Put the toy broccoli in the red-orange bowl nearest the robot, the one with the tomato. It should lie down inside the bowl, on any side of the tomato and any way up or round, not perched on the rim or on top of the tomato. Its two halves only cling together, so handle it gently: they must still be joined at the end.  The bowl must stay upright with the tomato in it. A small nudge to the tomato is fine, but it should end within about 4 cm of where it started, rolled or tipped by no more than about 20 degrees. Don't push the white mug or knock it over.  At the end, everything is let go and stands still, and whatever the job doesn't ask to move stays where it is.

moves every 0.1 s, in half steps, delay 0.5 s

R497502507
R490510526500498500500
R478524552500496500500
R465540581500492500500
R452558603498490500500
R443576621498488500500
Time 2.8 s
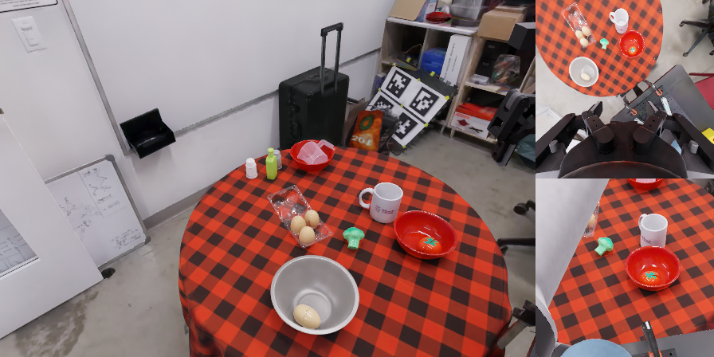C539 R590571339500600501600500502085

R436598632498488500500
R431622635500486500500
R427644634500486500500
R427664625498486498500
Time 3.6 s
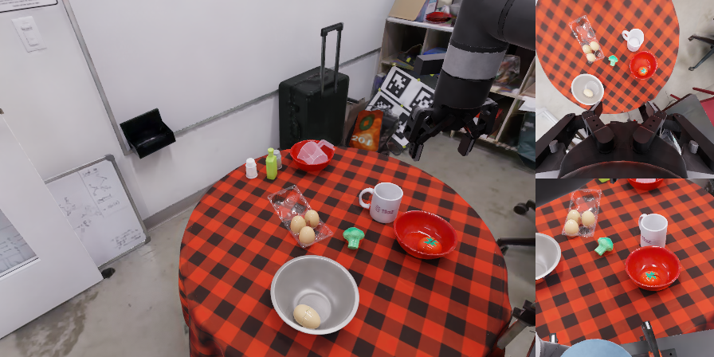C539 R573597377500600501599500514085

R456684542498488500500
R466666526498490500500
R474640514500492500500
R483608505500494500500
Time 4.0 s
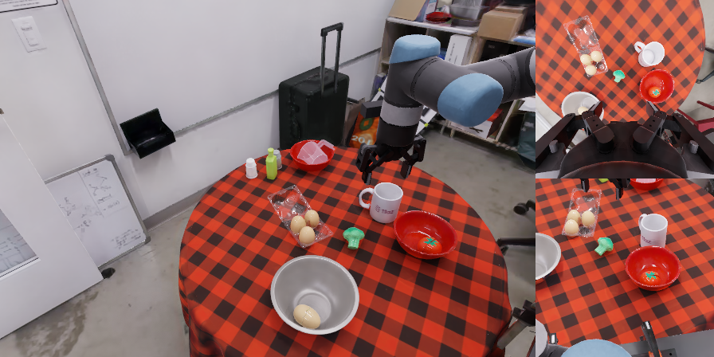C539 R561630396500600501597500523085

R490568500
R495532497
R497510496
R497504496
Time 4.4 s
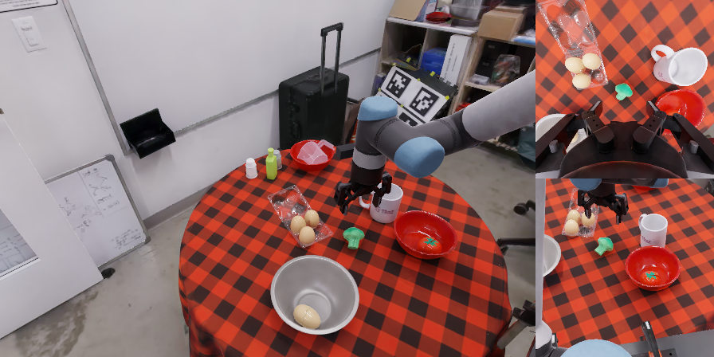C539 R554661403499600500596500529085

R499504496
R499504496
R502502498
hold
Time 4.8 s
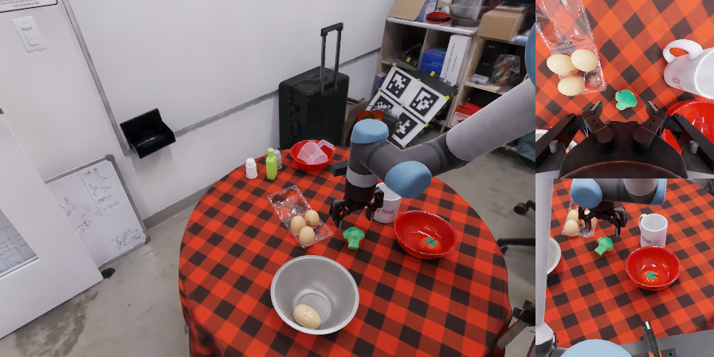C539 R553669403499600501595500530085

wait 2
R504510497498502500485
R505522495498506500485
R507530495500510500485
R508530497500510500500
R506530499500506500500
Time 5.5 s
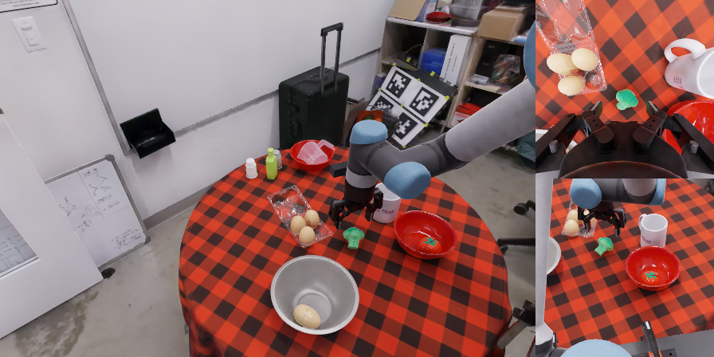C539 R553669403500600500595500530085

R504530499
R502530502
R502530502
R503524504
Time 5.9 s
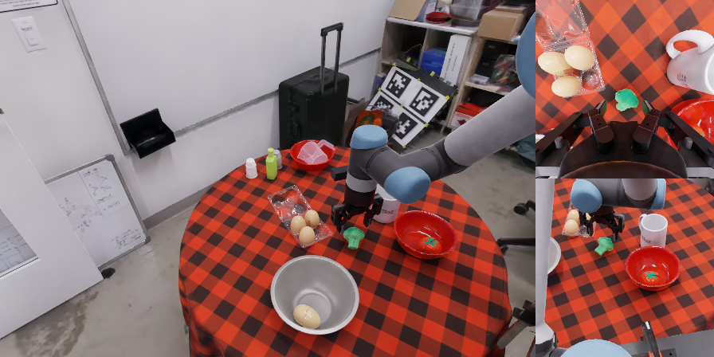C539 R554673402499600500597500526070

R503518504
R501510504
R501506504
R501502504502500500460
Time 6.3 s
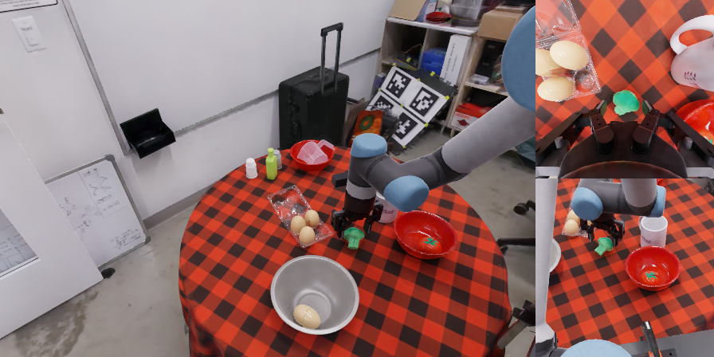C539 R554679402500600499597501525070

R501500504502500500460
R501500504500500500460
R500500502500500500460
R500500502500500500460
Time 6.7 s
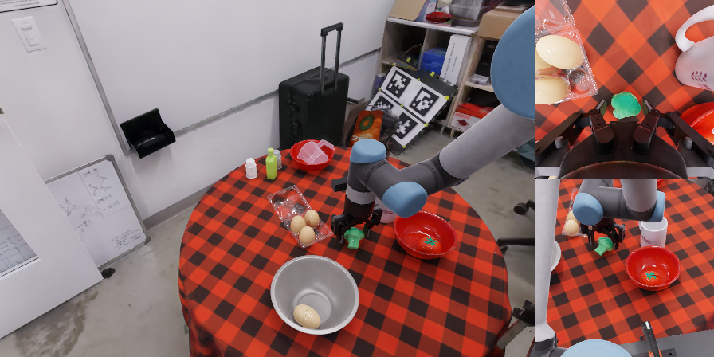C539 R554681401500600499597501525070

R500500502500502500460
R500500500500502500460
hold
hold
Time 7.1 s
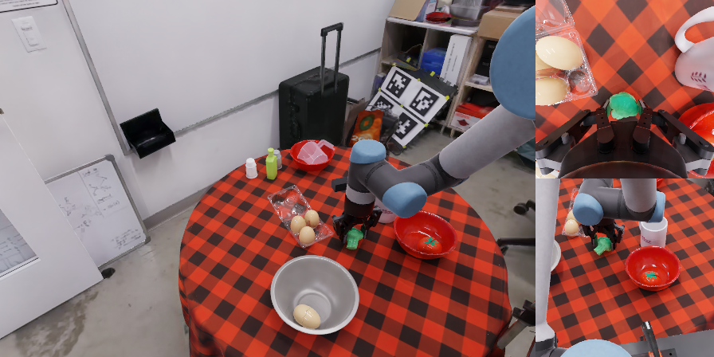C539 R554681402500600500597500525051

hold
hold
R500488500
R500476500
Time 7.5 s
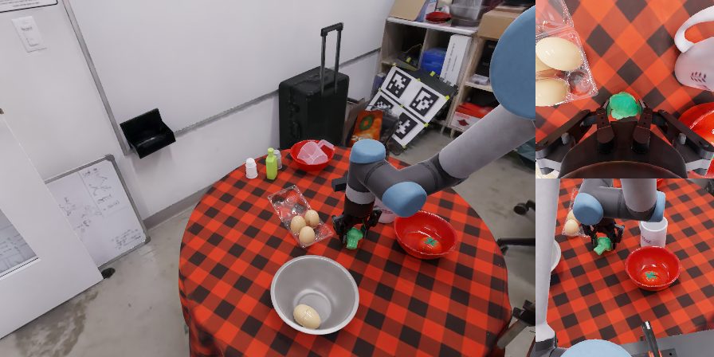C539 R554681402500600500597500525051

R502442502
R504416501
R529390503
R551382504
R545420505
R519462503
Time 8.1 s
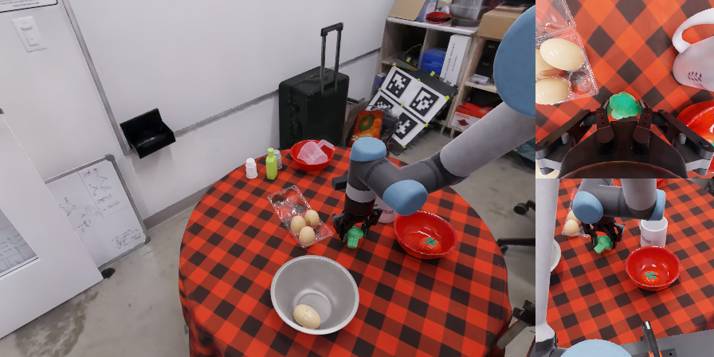C539 R554678402500600500597500525051

R500496502
R500496502
R500496502
R500496502
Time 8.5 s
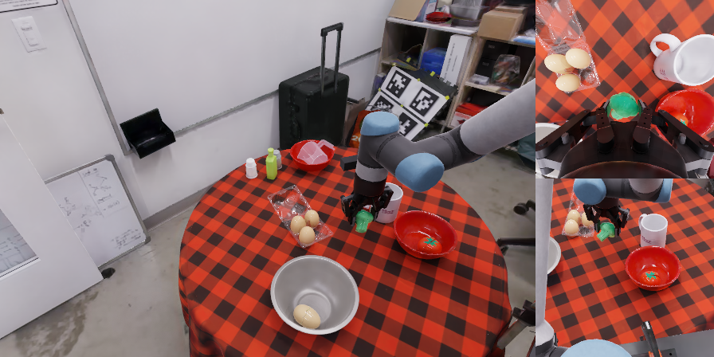C539 R561660402500600500597500525051

R500496502
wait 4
R548506508500514500490
R649524516500548500490
R735536512500576500490
R717532501500574500490
R615516495500540500490
R530504499500512500490
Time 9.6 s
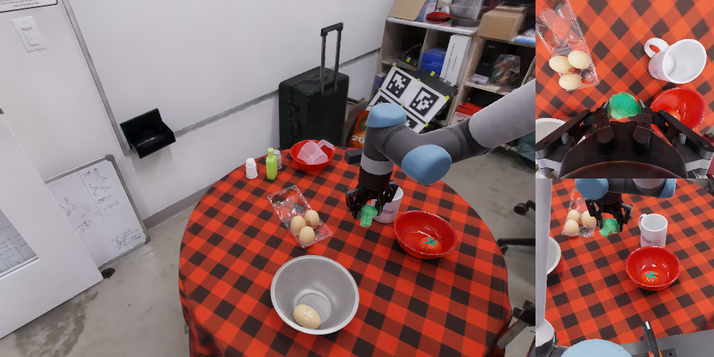C539 R562659403500600500597500523051

hold
hold
hold
R498512500
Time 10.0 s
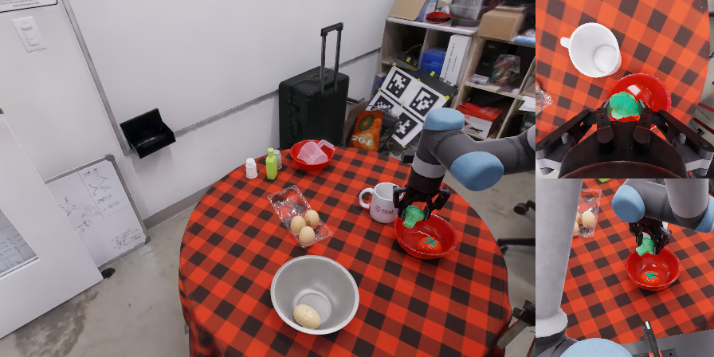C539 R597665404500600500599500483051

R500524500
R500534500
R500536498
R500536498
R500536498
R499538496
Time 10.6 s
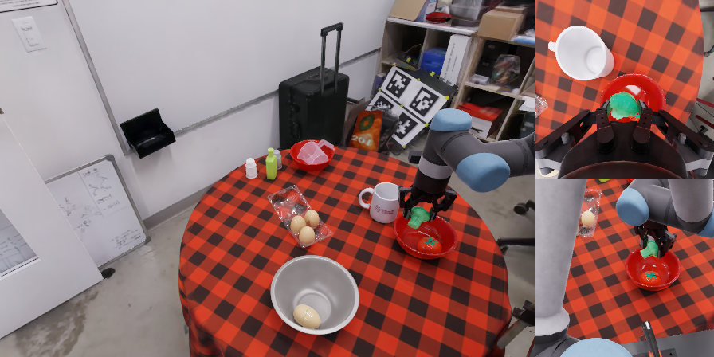C539 R597666404500600500599500483051

R500538498
R500532498
R500524498
R500516498
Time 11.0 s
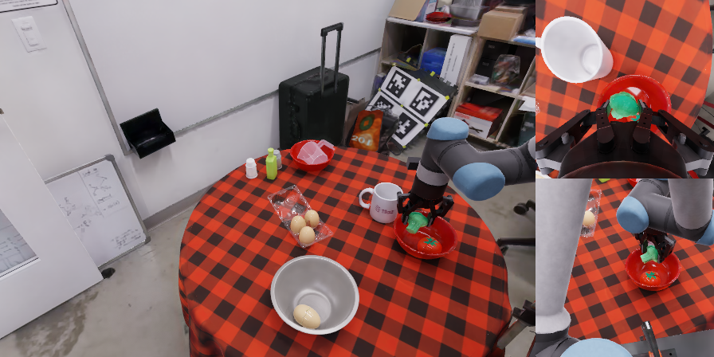C539 R597672404500600500599500483051

R500512498
R500508498498500500514
R500506498498500500510
R500506498500500500510
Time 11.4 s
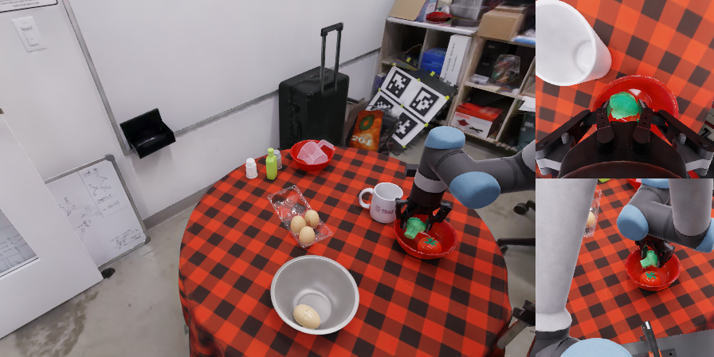C539 R597677404500600500599500483051

R500506498500500500507
R500504498
hold
hold
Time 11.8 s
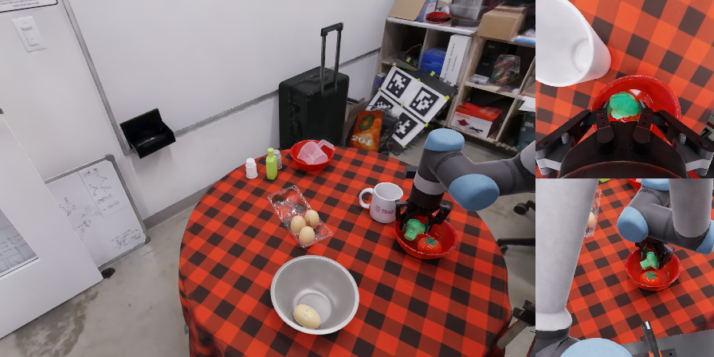C539 R597677404500600500599500483054

hold
hold
hold
hold
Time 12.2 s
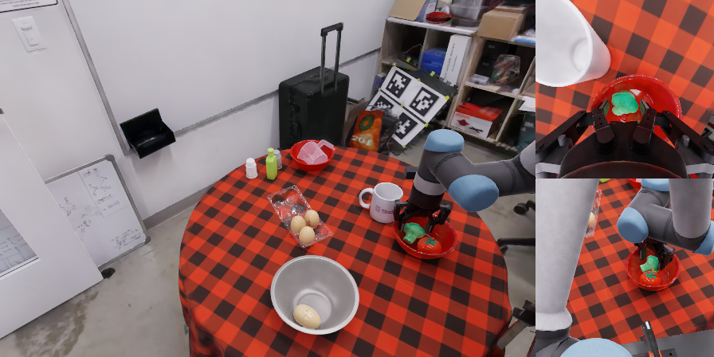C539 R597678404500600500599500483061

R500490500
R500480500
R500454500
R500434500
R500406500
R500394500
R500392500500500500524
R498396502500500500524
R498420502502500500524
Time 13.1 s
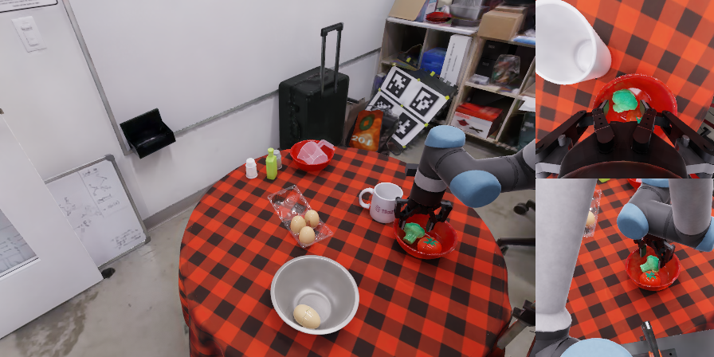C539 R597672404500600500599500483061

R499440504502500500512
R500470502
R500484502
R500494500
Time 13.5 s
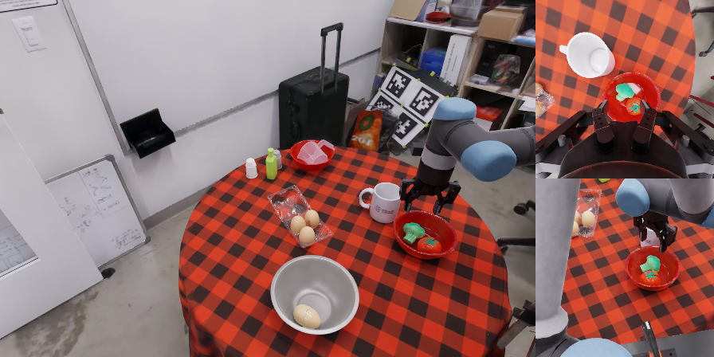C539 R597654403500600499599500483074

R500494502
R500494502
R500496500
hold
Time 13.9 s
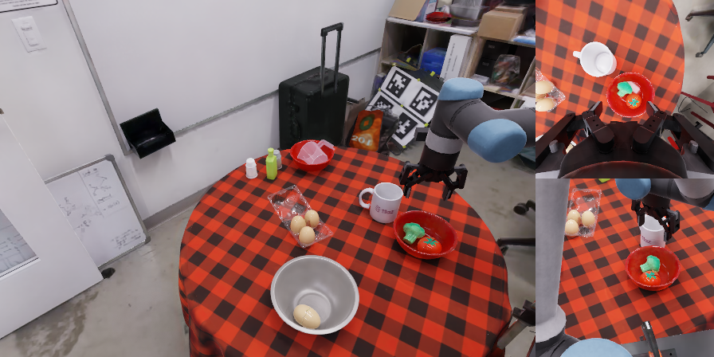C539 R597647404500600499599500483085

hold
hold
hold
hold
hold
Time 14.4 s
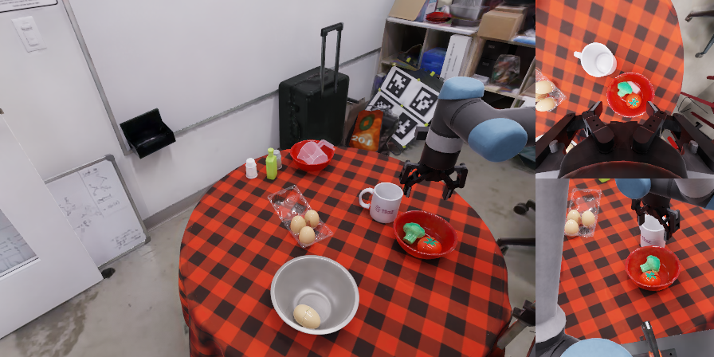C539 R597647404500600500599500483085

hold
hold
hold
hold
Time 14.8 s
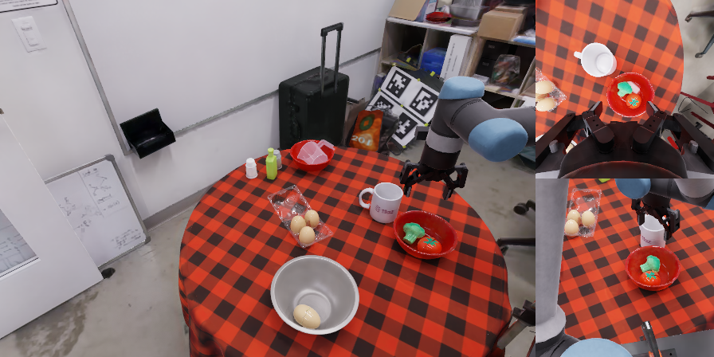C539 R597647404500600500599500483085

hold
hold
hold
hold
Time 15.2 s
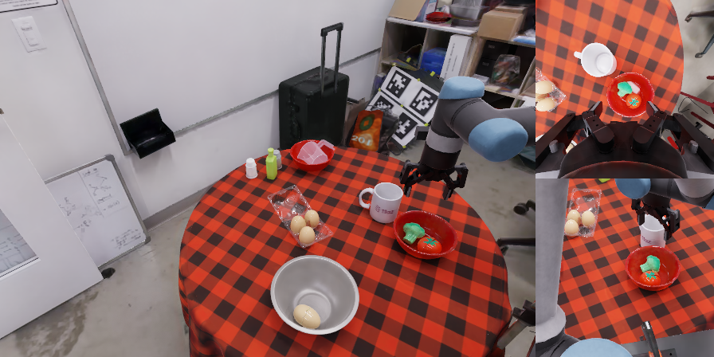C539 R597647404500600500599500483085

done
